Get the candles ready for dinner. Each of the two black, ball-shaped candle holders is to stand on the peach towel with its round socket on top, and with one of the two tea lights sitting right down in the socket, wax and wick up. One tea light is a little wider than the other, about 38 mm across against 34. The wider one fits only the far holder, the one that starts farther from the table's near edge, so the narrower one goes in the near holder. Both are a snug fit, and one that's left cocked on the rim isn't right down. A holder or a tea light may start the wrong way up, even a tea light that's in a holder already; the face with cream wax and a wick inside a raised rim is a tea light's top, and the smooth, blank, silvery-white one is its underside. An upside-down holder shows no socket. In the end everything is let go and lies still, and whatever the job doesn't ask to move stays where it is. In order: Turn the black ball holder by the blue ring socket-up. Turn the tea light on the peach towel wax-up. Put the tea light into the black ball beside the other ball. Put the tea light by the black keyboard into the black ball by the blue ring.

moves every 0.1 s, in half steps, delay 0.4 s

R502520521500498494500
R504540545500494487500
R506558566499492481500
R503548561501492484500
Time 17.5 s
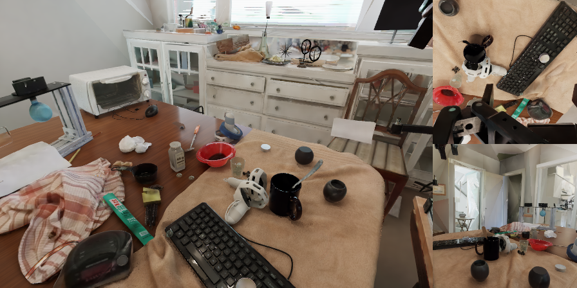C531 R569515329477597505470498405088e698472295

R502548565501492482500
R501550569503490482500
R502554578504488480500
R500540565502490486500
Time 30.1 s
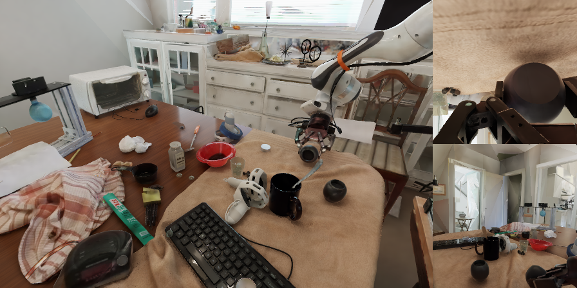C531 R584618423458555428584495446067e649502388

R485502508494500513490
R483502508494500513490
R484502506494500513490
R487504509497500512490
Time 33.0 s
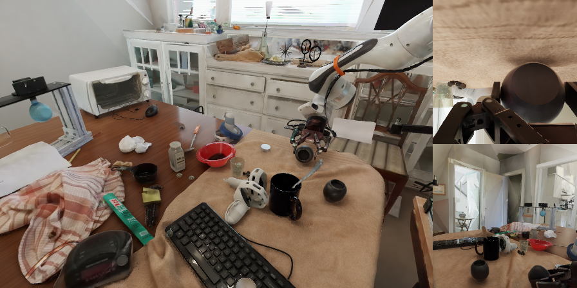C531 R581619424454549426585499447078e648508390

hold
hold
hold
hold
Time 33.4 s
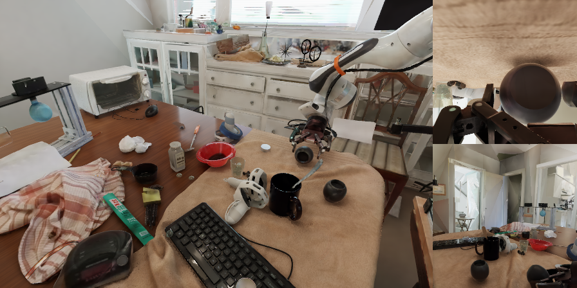C531 R582619424454550426585499447087e649508390

hold
R498494501515500492500
R499486502528500481500
R502474499539498474500
R509462492545496467500
R514460487548496464500
R518462487547498460500
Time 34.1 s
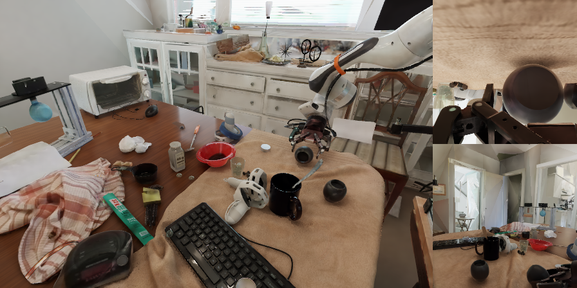C531 R581619425454552429584500446087e648506389

R523464486547500460500
R524466488547500460500
R522468488547502460500
R520470489547502462500
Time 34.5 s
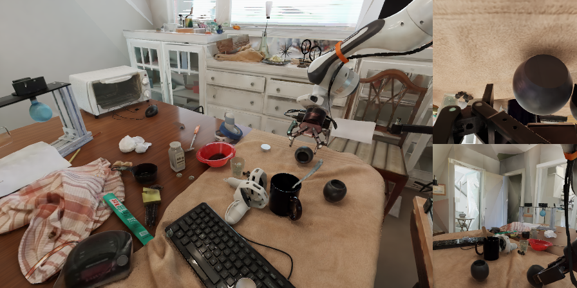C531 R579616427460572443584504446087e645492381

R516472488547504462500
R512474489548504464500
R508478488548504464500
R504482485547504466500
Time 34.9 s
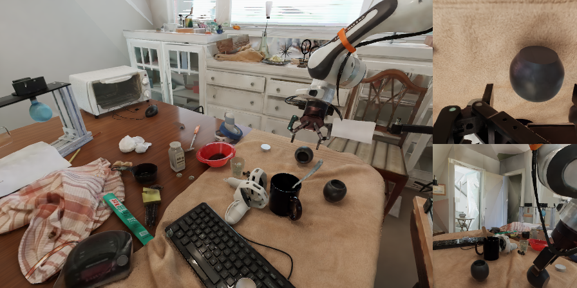C531 R580611427474589462585503448087e640478369

R501486484547506466500
R498488485549506468500
R496488486548506470500
R493488488548506472500
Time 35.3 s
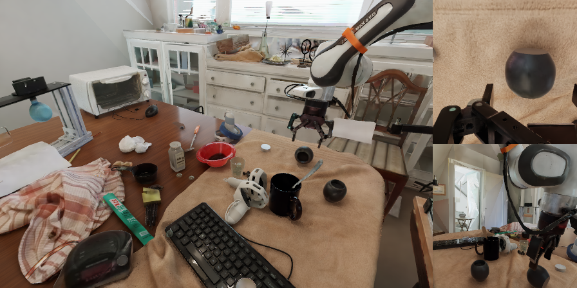C531 R581609425491599486586501449087e636470357

R492488491550506473500
R491486495550506473500
R491488502537506482500
R495486503537506480500
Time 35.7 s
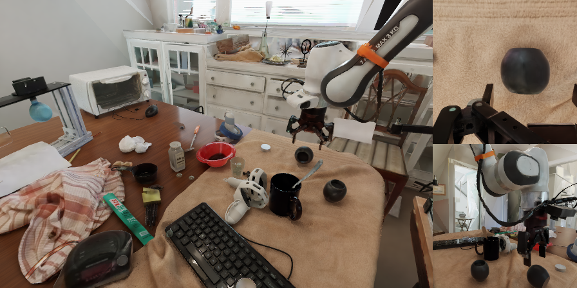C531 R581608422508599510586498449087e632466349

R500484508542508477500
R500484513535508481500
R495484509540506478500
R494484513545506476500
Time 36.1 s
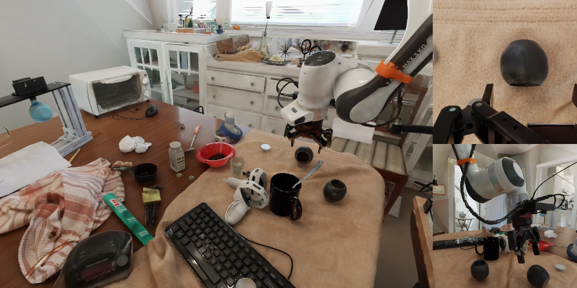C531 R579608419518594530586499450087e628465345

R495488517537506480500
R491492518526506489500
R493496525518506495500
R495494532513506498500
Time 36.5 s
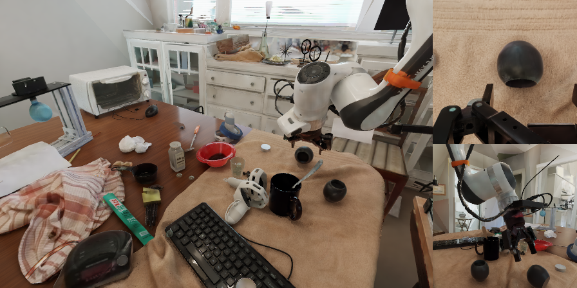C531 R579607417528586544586498449087e625465343

R494494534513504498500
R491494531513504498500
R489496524511504497500
R489500516507502498500
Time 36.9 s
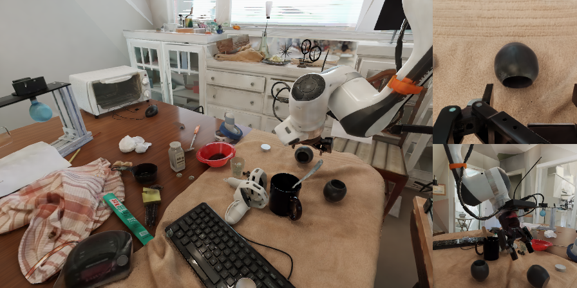C531 R579606415533580551586498448087e623466341

R491502510
R496502505
hold
hold
